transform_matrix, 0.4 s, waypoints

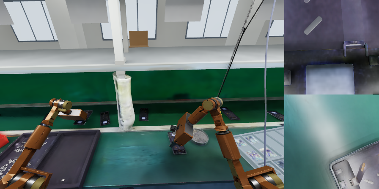R 651 -163 128, 16 39 -91, 92 -38 0, 84. L 867 464 88, 51 -3 -86, -7 -100 -1, 80. Base. Camera 201 2 660, 88 1 -48, 0 -100 -2
right matrix: 0.344 0.925 0.164 0.651 0.840 -0.381 0.386 -0.163 0.419 0.004 -0.908 0.128; gripper: 0.084
left matrix: 0.860 -0.073 0.506 0.867 -0.068 -0.997 -0.028 0.464 0.506 -0.010 -0.862 0.088; gripper: 0.080
base: 0.000 0.000 0.000

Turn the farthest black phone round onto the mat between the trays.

right matrix: 0.254 0.960 0.114 0.619 0.872 -0.279 0.403 -0.129 0.419 -0.003 -0.908 0.127; gripper: 0.083
left matrix: 0.776 -0.429 0.462 0.750 -0.376 -0.903 -0.207 0.384 0.506 -0.014 -0.862 0.085; gripper: 0.068
